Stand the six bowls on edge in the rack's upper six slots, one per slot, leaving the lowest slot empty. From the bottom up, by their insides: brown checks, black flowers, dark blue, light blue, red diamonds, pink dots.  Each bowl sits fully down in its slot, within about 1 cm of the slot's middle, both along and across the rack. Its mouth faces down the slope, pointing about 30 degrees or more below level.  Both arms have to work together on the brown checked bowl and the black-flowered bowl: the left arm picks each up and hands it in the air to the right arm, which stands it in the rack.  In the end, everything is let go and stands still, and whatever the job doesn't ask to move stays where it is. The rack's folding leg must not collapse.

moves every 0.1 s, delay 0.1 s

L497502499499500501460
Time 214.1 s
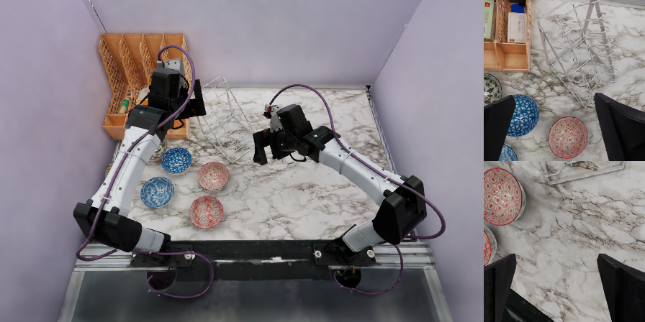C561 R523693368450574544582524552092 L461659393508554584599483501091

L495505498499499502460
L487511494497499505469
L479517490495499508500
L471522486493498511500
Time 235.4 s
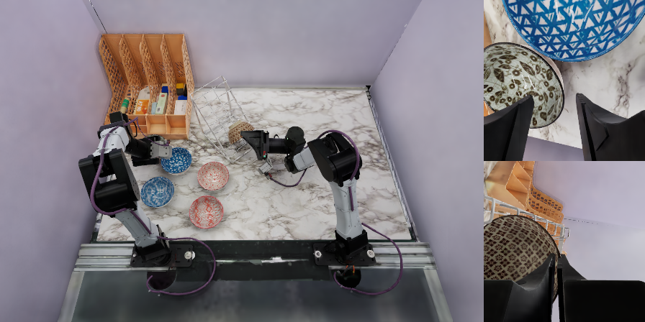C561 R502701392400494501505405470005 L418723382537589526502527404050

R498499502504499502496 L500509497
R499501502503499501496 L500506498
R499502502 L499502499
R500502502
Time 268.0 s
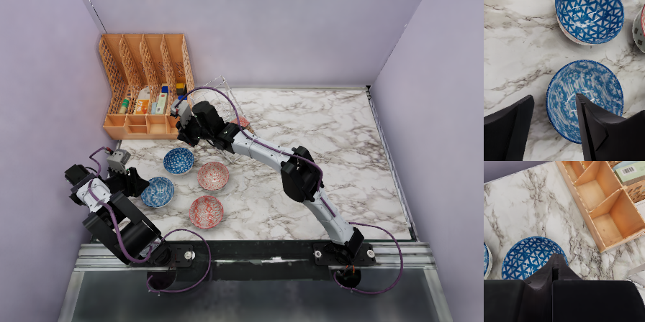C561 R445699390415540533537502593000 L416713354543555572590475466050

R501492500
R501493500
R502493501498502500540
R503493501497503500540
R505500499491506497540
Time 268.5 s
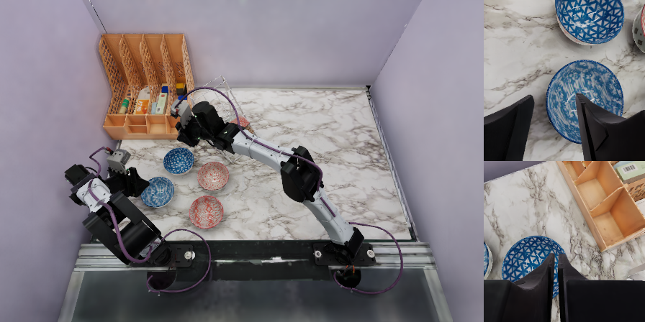C561 R445699390415541533537503593022 L416713354543555572590475466050

R506505498485510495513
R503508499483513496509
R500514499482514497500
R501529501483514497500
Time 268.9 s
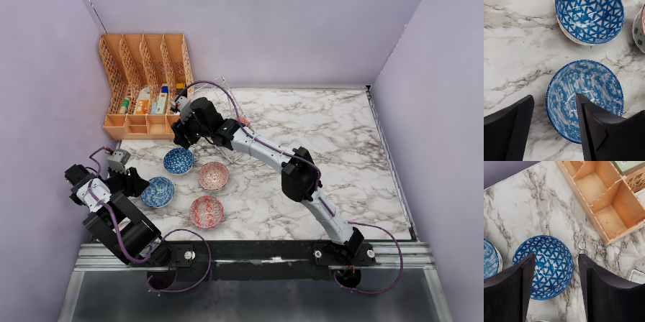C561 R446697390418545535544513589050 L416713354543555572590475466050

R501538503484513498500
R503540506488511499500
R505538508492509500500
R506537508495506500500
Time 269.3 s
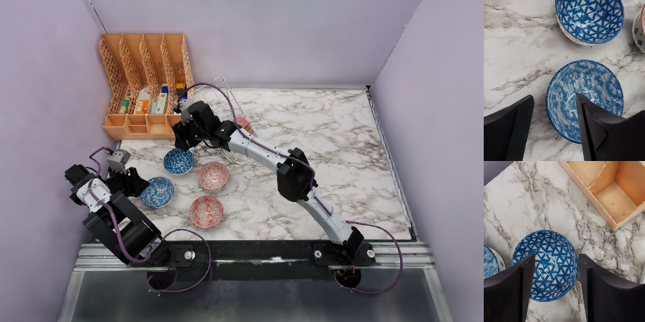C561 R446706390422552536554524581050 L416713354543555572590475466050

R504533506498504501500
R502524508500503501500
R501515509501503502500
R500511509502502502500
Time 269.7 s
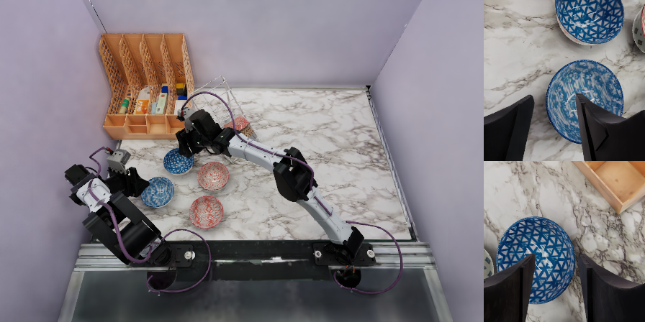C561 R448716389425556535556527578050 L416713354543555572590475466050

R501512508502502502500
R502515507
R502516506
R502514506501502500500
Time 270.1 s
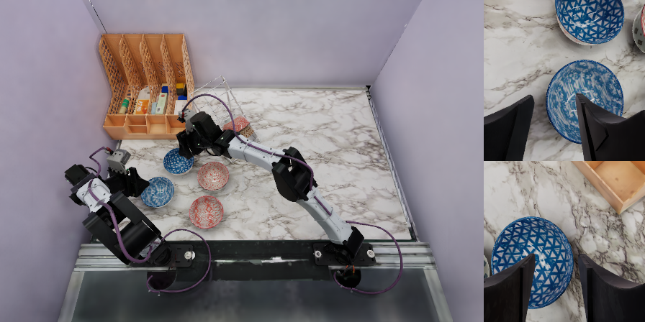C561 R447718389424555535556527578050 L416713354543555572590475466050

R502514506
R501514505
R502514505
R502513505
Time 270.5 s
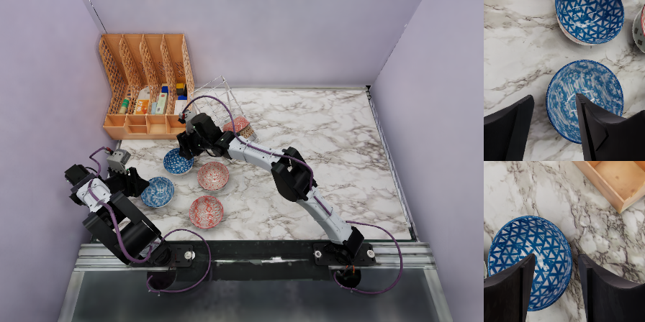C561 R447720389424554536556528578050 L416713354543555572590475466050

R502511505
R502509505
R502509505
R502509505
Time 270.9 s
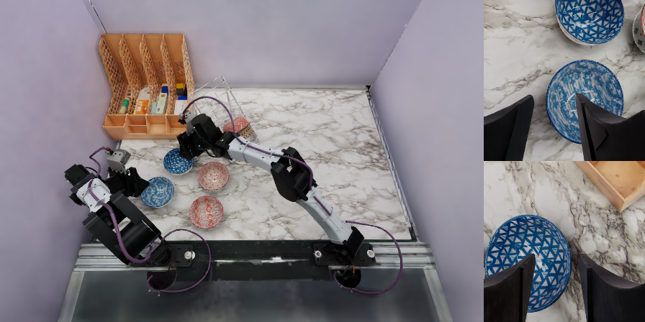C561 R447721389424554536556528578050 L416713354543555572590475466050

R502508504
R502506504
R501502503
R500499502
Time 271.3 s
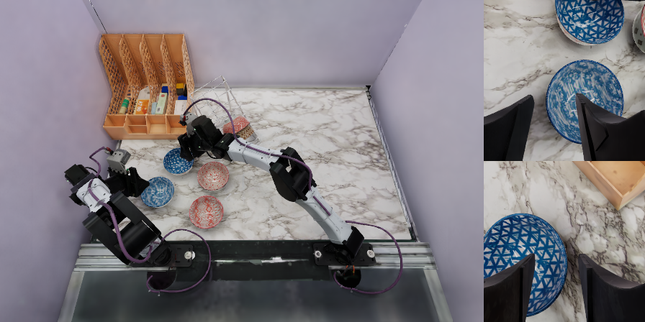C561 R448723390425555537557527577050 L416713354543555572590475466050

R500498501
R500498500
hold
hold
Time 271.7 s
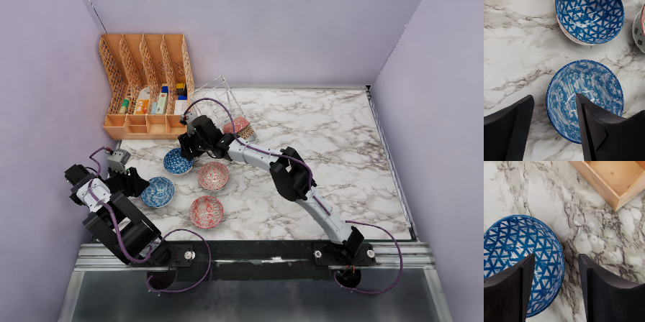C561 R448723391425554537558527577050 L416713354543555572590475466050

R500500500
R500502500
hold
R500502500
R500502500
R500502500
R500502500
R500502500
R500502499
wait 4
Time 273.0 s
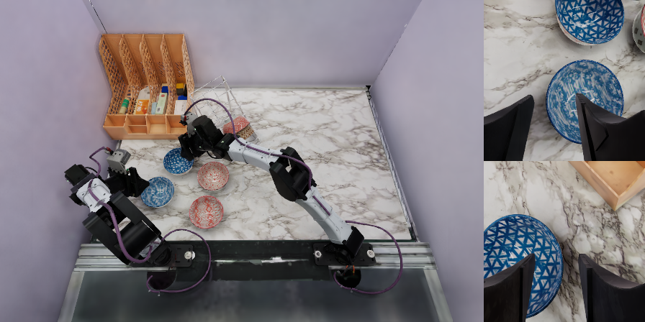C561 R448724391425554537558527577050 L416713354543555572590475466050

hold
R500502500
R500504499
R500503500500499500460
R500503500500499500460
R499501500500499500461
R499499500500499500488
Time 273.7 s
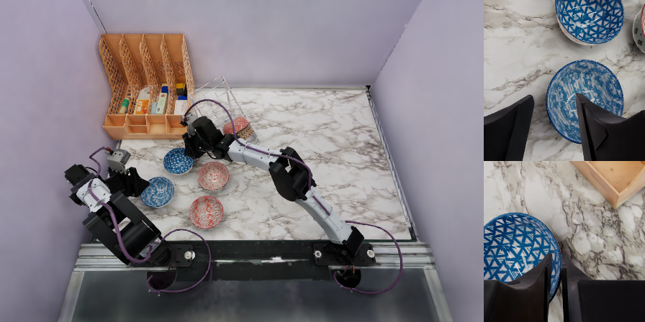C561 R448725391425555537558527577009 L416713354543555572590475466050

R500499500500499500495
R499498500
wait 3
R499490501
R499481501501499501496
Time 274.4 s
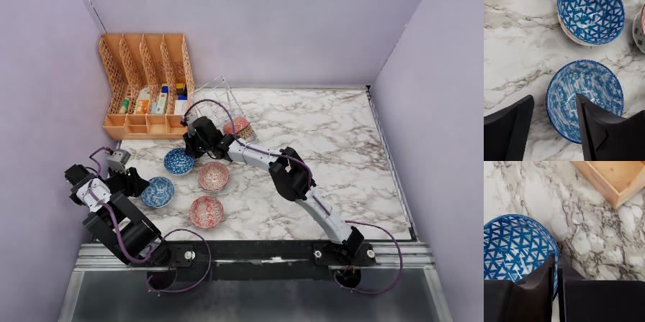C561 R448725391425555537558527577006 L416713354543555572590475466050

R498468500505498501496
R497455499508496502496
R496443496514492502496
R496433493518489503496
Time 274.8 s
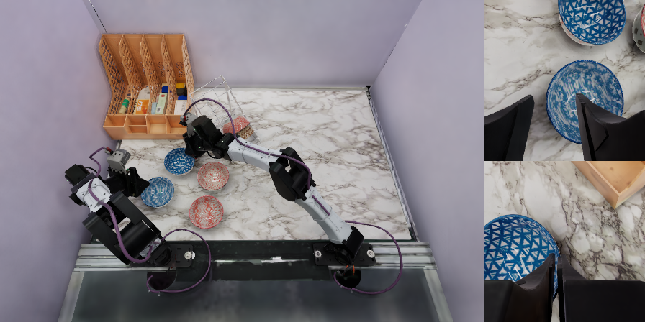C561 R448725391426556536557525578005 L416713354543555572590475466050

R494417492524486505496
R495420493521489507496
R493426493516491508496
R491419491519490510496
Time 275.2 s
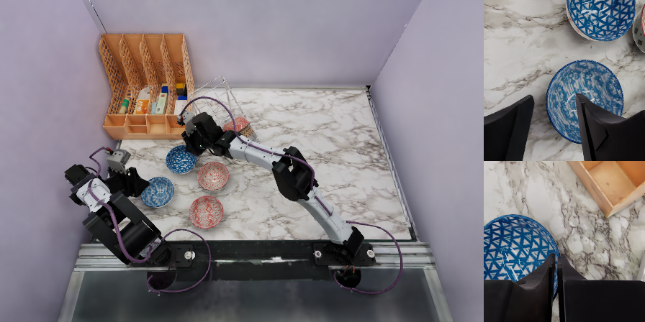C561 R450718391425554537551513585005 L416713354543555572590475466050

R490430491516491510496
R492421490521489510496
R491424491518491511496
R491427492516493512496
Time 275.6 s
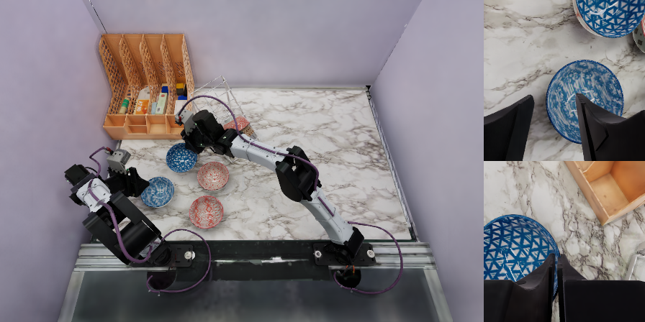C561 R450714391423552536545504589005 L416713354543555572590475466050

R492418492520491513496
R492426491517492512496
R496418492522489511496
R495422493519491512496
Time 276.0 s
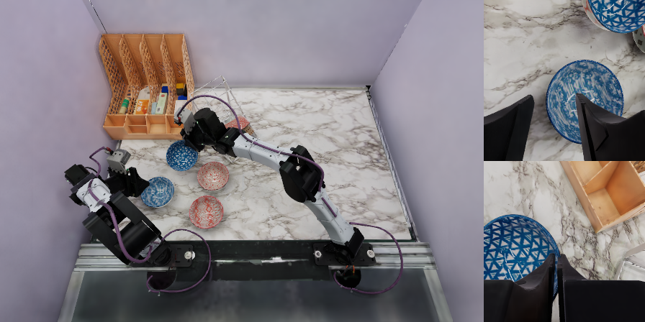C561 R450708390420548536539496592005 L416713354543555572590475466050

R495428493517493512496
R498422494520492512496
R498428495518493511496
R502420496523491511496
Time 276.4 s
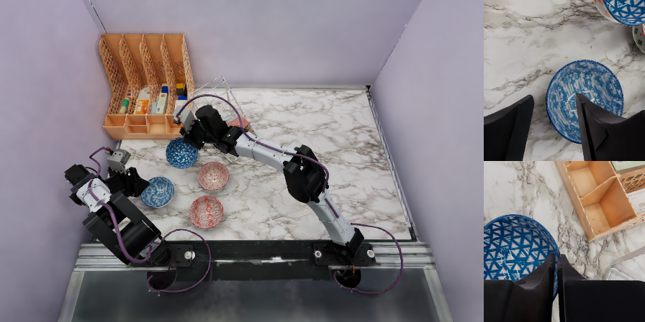C561 R450702390418544536534487593005 L416713354543555572590475466050

R501423497520492512496
R505416497525491512496
R503422497521493512496
R507418498526491512496
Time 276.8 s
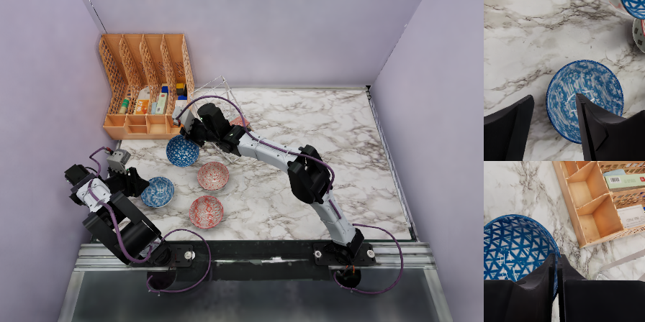C561 R451696389415540534526476593005 L416713354543555572590475466050

R506425499521493512496
R509421498526491512496
R507426498521494512496
R510421497526492512496
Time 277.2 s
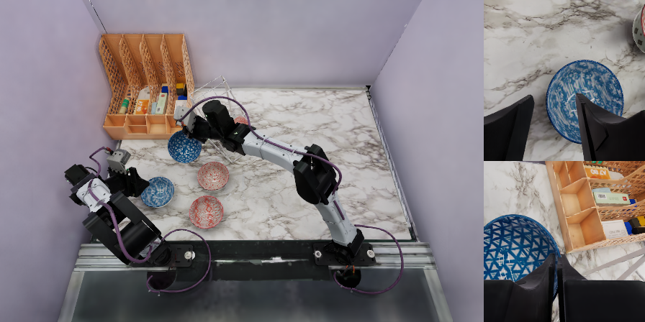C561 R453690390412534533520464591005 L416713354543555572590475466050

R507425496522494512496
R511421496526492512496
R509426496522494512496
R513423496526492512496
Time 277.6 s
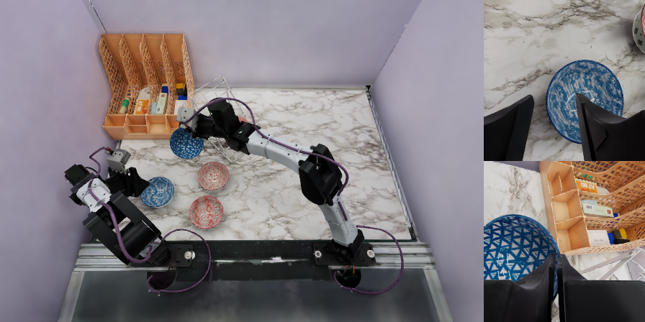C561 R455684390410529532515453587005 L416713354543555572590475466050

R511428496522494512496
R514425495527492512496
R511429495523494511496
R516426494527492511496
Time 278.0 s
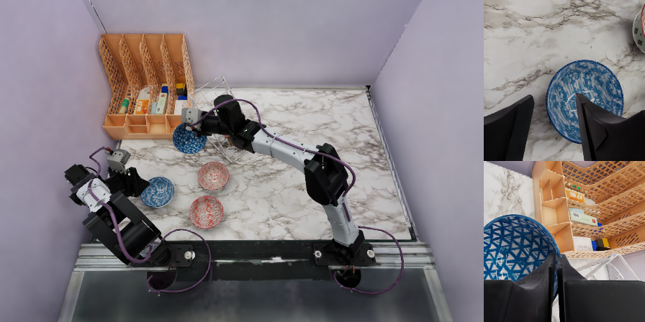C561 R457679391408524530511442581005 L416713354543555572590475466050

R519422495531492512496
R517428493527493512496
R520426494531492512496
R522425493534491512496
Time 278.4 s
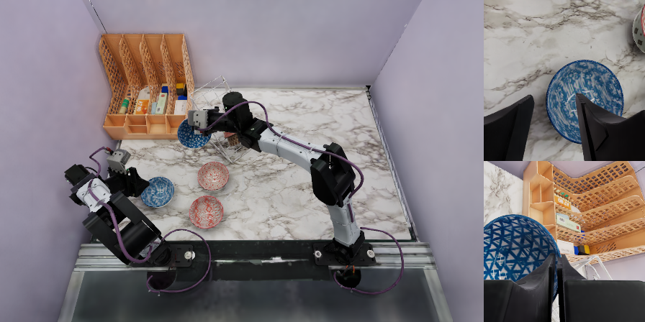C561 R461674393406519528507430571005 L416713354543555572590475466050

R518431491529492511496
R522431491531492511496
R523429491534492512496
R528432489538491512496
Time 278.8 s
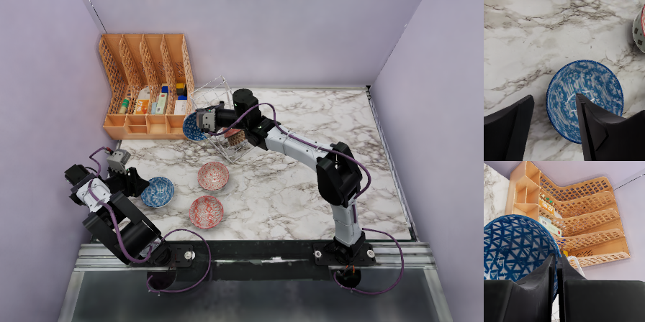C561 R466669394404512524504419558005 L416713354543555572590475466050

R532433490540491512496
R533435491542491512496
R533437489543490512496
R533441486544490511496
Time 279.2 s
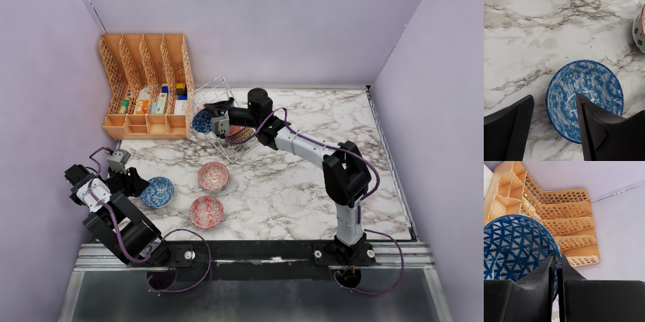C561 R473665396402505519503407537005 L416713354543555572590475466050

R534445484544490511496
R534454483544490510496
R533461484544490509496
R534469484543490508496
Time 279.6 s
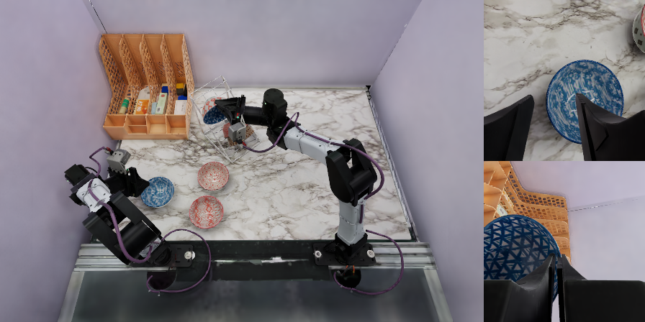C561 R482664397401498511503401511005 L416713354543555572590475466050

R533477484541491508496
R530488487537492506496
R526496490531493505496
R519501492525495504496
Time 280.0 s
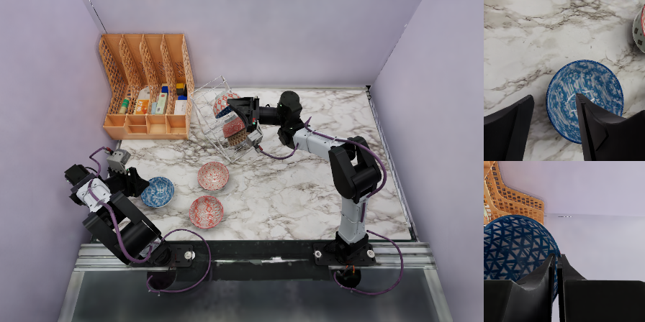C561 R492664397400493501507402482005 L416713354543555572590475466050

R513505494519496503496
R508504495515497502496
R506500496513498502496
R505498497511499502496
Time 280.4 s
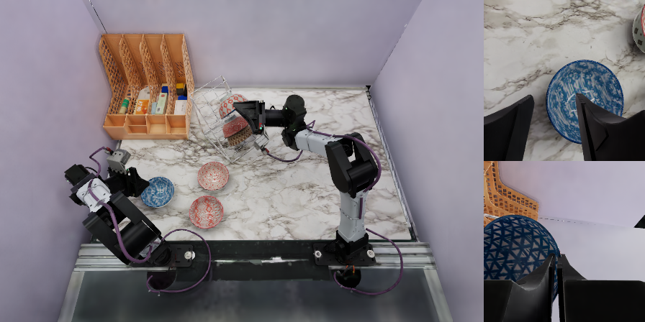C561 R496669398400492496508405471005 L416713354543555572590475466050

R505496497510500502496
R504493497509500503496
R502494497507500502496
R501495498506501502496
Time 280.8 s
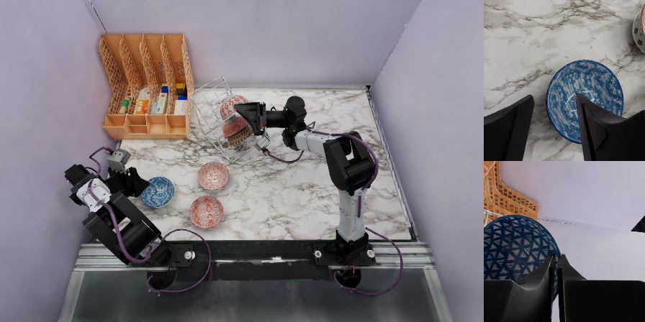C561 R497672398400493495509406468005 L416713354543555572590475466050

R500496499505501502496
R500495500505501502496
R500493499505501502496
R501490499506501502496
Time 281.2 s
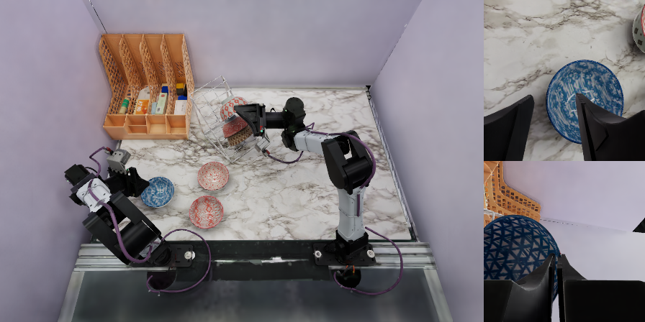C561 R496674399400493495508405469005 L416713354543555572590475466050

R501486498507501503496
R502485498507501503496
R502485498507501503496
R501485498506501503496
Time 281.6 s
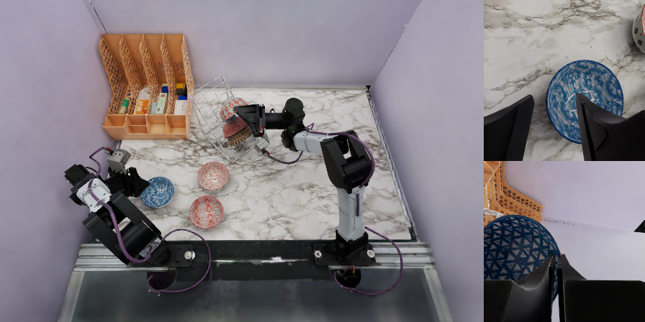C561 R496675399400493495508405469005 L416713354543555572590475466050

R501485498506501502496
R501487498505501502496
R501489499503501501496
R501490499
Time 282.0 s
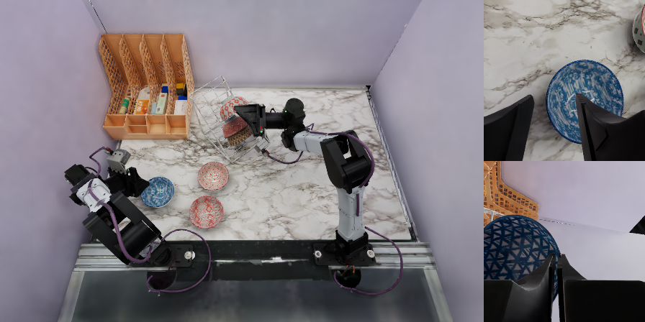C561 R497674399400492495509407466005 L416713354543555572590475466050

R501490499
R501491499
R501491499
R501492499
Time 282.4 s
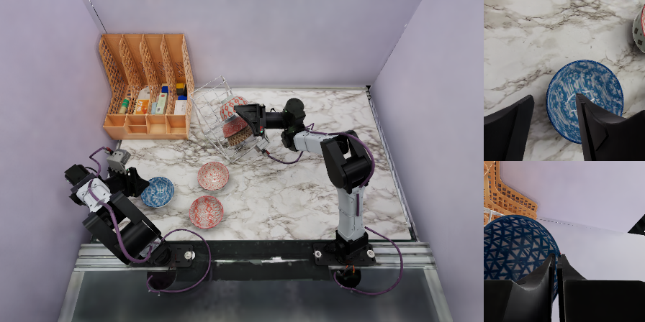C561 R497673399400492495509407465005 L416713354543555572590475466050

R500495500
hold
R499503502
R499505502
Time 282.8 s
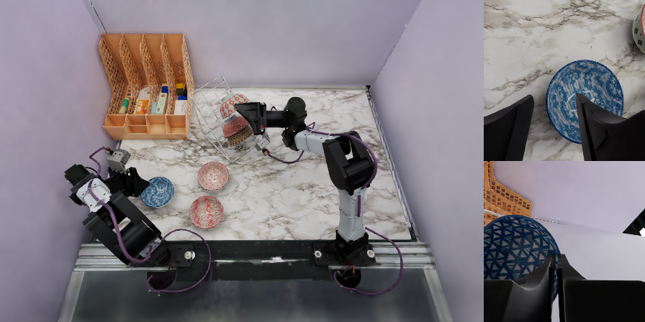C561 R497670398401491495510408463005 L416713354543555572590475466050

R499504502
R499504501
R499504501
R499503500
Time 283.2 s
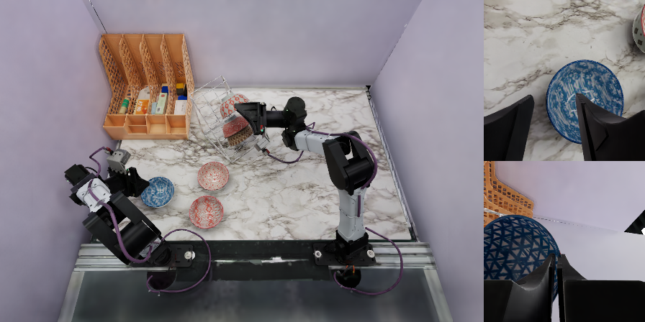C561 R497671398400492495510407464005 L416713354543555572590475466050

R500503500
R500502500
R500502500
R498504501 L500502500
R498506502500500500496 L500504500
R494509505501502501496 L499509502501500501500
R492511507502503503496 L497513503502500502500
R489518511501504503496 L498521502
R486525512501504503496 L501526500500500499500
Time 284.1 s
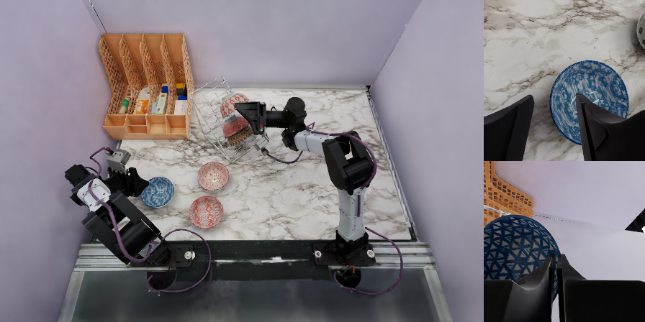C561 R497672400400491497509408463005 L415715355542554573591477465050

R485527510500503502496 L502526499
R487525509 L503524498
R490520507 L502518499500500499500
R492517505502501502496 L502514499
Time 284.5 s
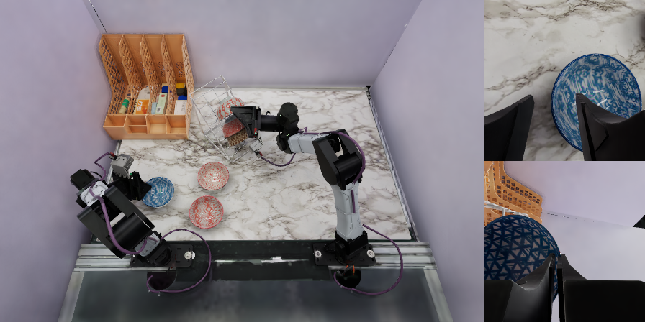C561 R493680403400491500509407465005 L416722354543555572590475465050

R495516502 L501509500
R496517499 L502506499
R497518498501499501496 L503504499
R498520497 L503504498
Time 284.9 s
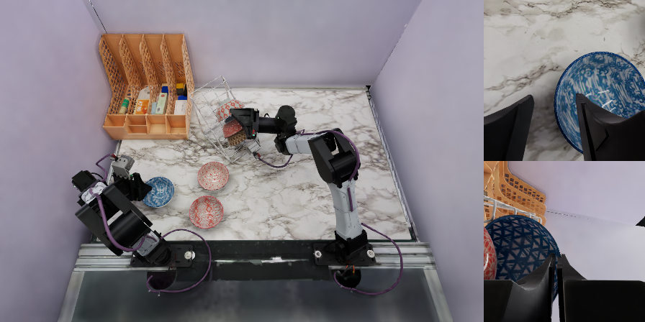C561 R492684404401490502509407465005 L415724355542555572591476465050

R499520496499499500496 L504504498499500499460
R499520495 L504504497499500498460
R499518496 L504504498499500498461
R500518496 L503503498500500499489
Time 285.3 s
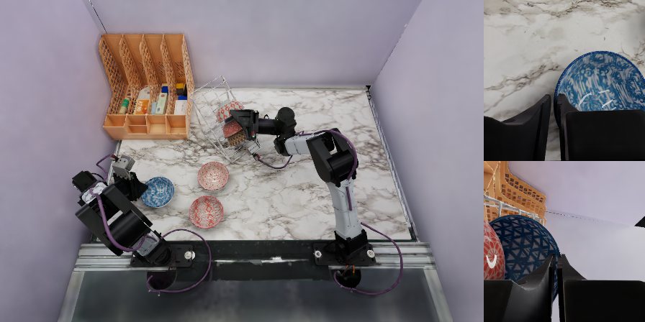C561 R492685404401489502509407464005 L415724355542555572591476465009

R500518496 L502501499
R500518496 L502501499
R499521497494500497514 L501496498499500499500
R498525497490500494514 L501491497
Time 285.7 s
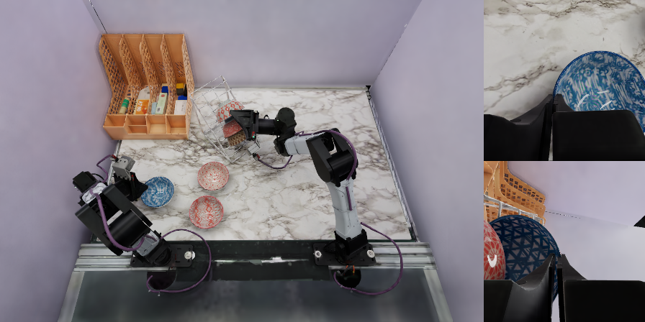C561 R492685404401489502509407463006 L416724355543554573590475465005

R498525497485501491519 L503483498498500500496
R498525496481501488508 L504475500498500502496
R501531493477502486506 L507465505500502508496
R504534490476502486500 L509456511503503514496
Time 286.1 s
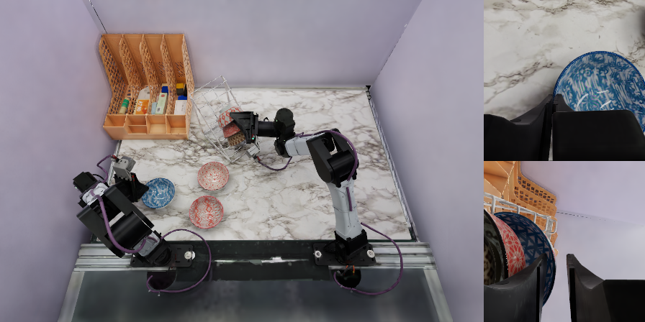C561 R492690404400495504504405471024 L417723353543556571590474466005

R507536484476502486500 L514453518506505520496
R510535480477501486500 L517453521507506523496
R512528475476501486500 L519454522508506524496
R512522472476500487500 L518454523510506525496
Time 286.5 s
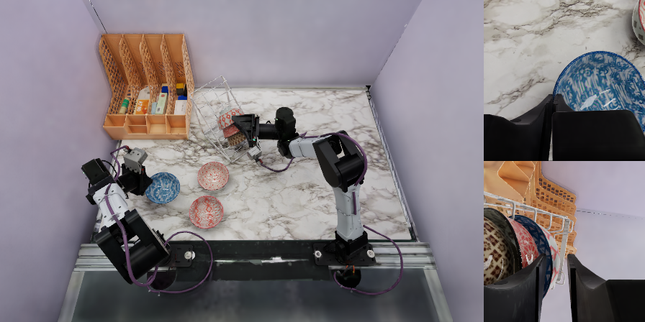C561 R494693401400505508494402483025 L425713356540559570589492456005

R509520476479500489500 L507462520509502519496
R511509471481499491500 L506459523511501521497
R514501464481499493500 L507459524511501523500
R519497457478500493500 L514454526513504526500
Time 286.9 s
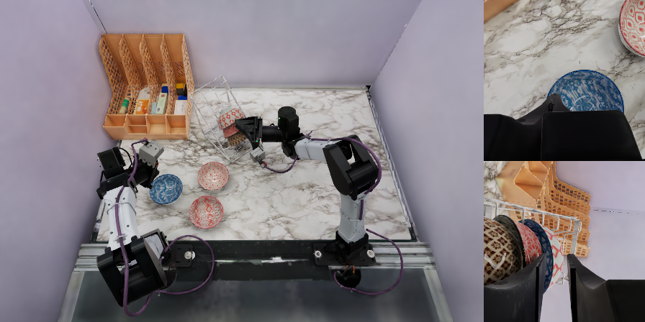C561 R498693396401513509487401495025 L433706360537562570585509447000

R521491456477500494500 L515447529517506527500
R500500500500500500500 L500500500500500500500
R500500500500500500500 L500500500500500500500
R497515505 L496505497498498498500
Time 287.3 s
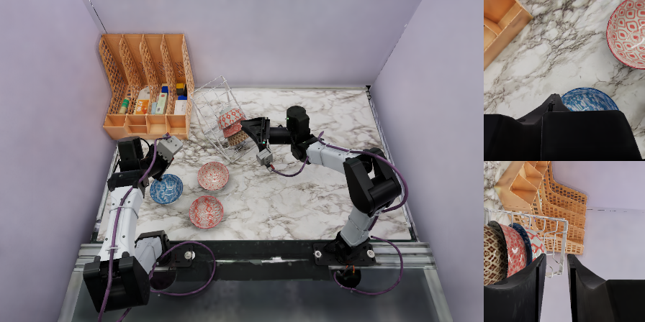C561 R502683390401513511486401498025 L439700363535563570577523441000

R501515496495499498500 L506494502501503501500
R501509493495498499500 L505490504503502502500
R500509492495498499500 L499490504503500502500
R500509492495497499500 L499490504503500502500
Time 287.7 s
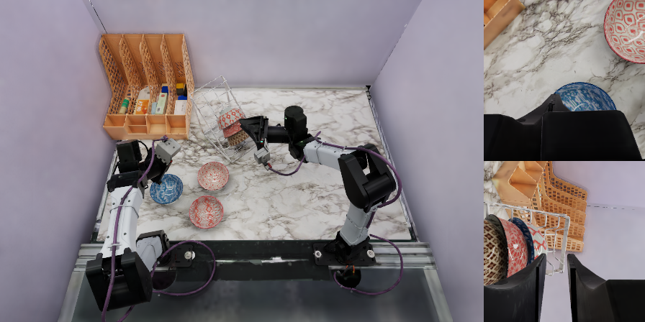C561 R501685392402514513486401497025 L440703362536564567577520439000

R504508492495498499525 L497490504502499500540
R508507493494498498525 L495490503501498499540
R517508492491499497518 L495490499497499495540
R524508489489499496500 L496491494493501490513
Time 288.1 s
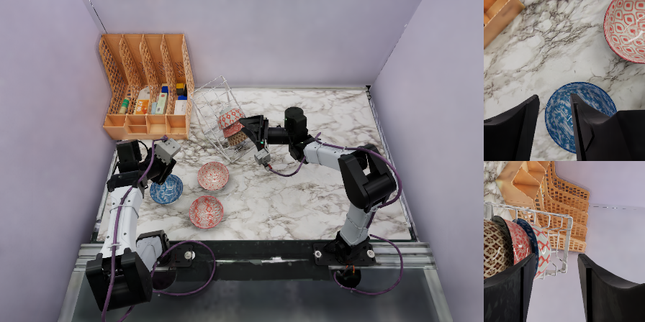C561 R502686391402514512485401498049 L440703362536564567577520440040

R535508490487501496500 L490493493491499486509
R541508490486502495500 L485495492490498483500
R544509491484503495500 L479501494491497482500
R545510491482504495500 L477504497493496482500
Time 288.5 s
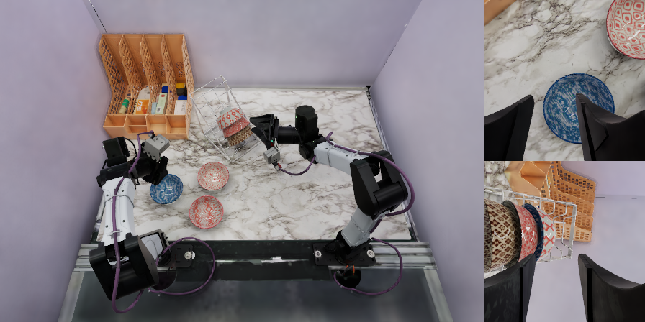C561 R512684391403518517483402505049 L434702361540566563582503444050

R545514491479505496500 L479514499495496483500
R545518490476506496500 L482521501497496485500
R542518491476507497500 L487524502499497488500
R538516492477506498500 L492525502500498491500
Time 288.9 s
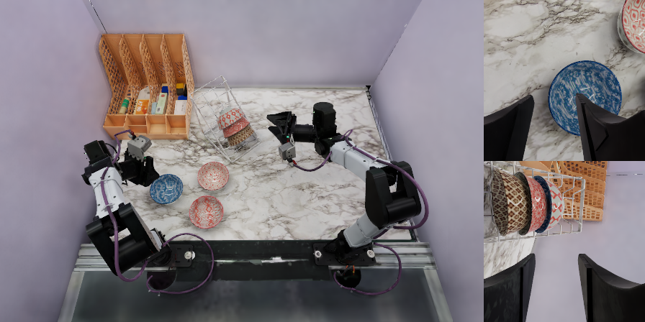C561 R527683392406523524481403517049 L426709360545565560586484452050

R530513492480505499500 L496524502501499494500
R523511493482504500500 L499520502502500497500
R518507494484503501500 L499515502503501498500
R515503496487502502500 L500512502503501499500
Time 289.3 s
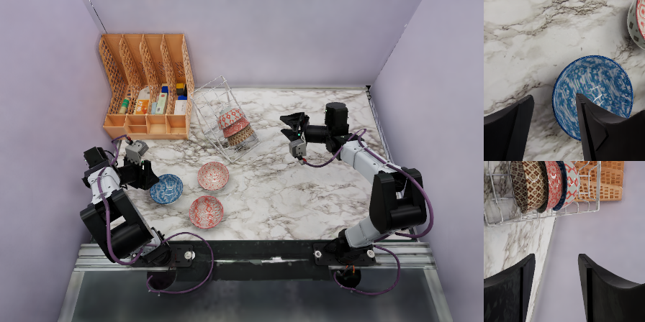C561 R537686392409529529480407531049 L424717360548564560586478455050

R513499497488502502500 L500510501502501498500
R510497498490501503500 L501509501
R507496497491500503500 L501508500
R507496497491500503500 L502508500
